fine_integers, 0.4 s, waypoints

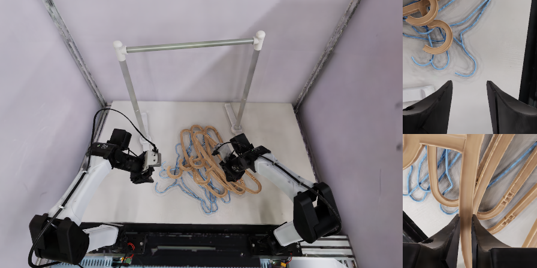R 254 -129 99, 14 44 -89, 80 -58 -16, 12. L 223 183 182, 7 -70 -71, -100 -9 0, 42. Camera -116 -4 958, 57 0 -82, 1 -100 1
25388,-12942,9902,-24797,-12047,-4668,1217,22320,18259,18218,18568,-16907,7674,4175

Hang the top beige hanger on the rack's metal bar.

19976,-10918,13069,-20974,-17947,-3770,0,22337,18246,18219,18561,-16922,7689,4203
